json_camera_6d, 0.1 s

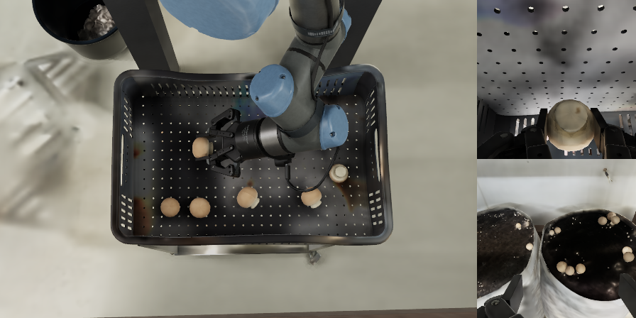R 305 -891 693, -3 -73 68, 100 -4 1, 88. L -74 -23 1222, -78 11 61, 0 98 -18, 42. Camera 1892, -1 -19 -98
{"right": {"position": [0.305, -0.891, 0.693], "rotation": [-0.023, -0.684, -0.729, 0.999, -0.040, 0.006], "gripper": 0.088}, "left": {"position": [-0.074, -0.023, 1.222], "rotation": [0.625, 0.142, 0.768, 0.000, 0.983, -0.182], "gripper": 0.042}}

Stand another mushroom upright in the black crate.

{"right": {"position": [0.305, -0.891, 0.693], "rotation": [-0.023, -0.684, -0.729, 0.999, -0.040, 0.006], "gripper": 0.088}, "left": {"position": [-0.076, -0.023, 1.227], "rotation": [0.585, 0.148, 0.798, 0.000, 0.983, -0.182], "gripper": 0.002}}
